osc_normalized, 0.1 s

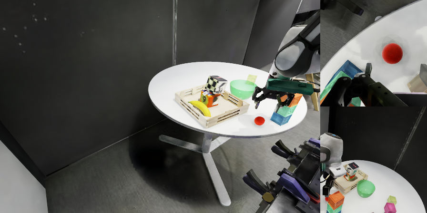R 400 -171 91, 1 0 -100, 86 50 0, 74. Camera 215 545 525, 67 -47 -57, -59 -81 -4

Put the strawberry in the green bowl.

[0.000, 0.000, 0.000, 0.003, -0.005, -0.001, -0.70]
